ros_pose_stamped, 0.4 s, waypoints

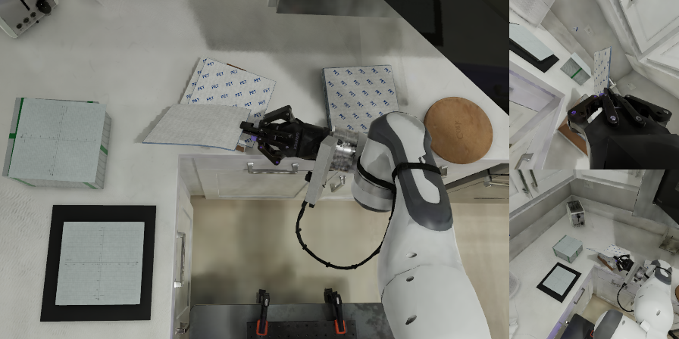R 576 153 200, 25 97 -8, 66 -11 74, 2. Camera 299 193 990, 23 -7 -97, -2 -100 6
pose: {position: {x: 0.5755, y: 0.1525, z: 0.2004}, orientation: {x: -0.346, y: -0.648, z: -0.660, w: 0.159}}
gripper: {position: 0.0017}

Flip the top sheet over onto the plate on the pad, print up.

pose: {position: {x: 0.5075, y: 0.2106, z: 0.2121}, orientation: {x: -0.522, y: -0.521, z: -0.545, w: 0.400}}
gripper: {position: 0.0003}
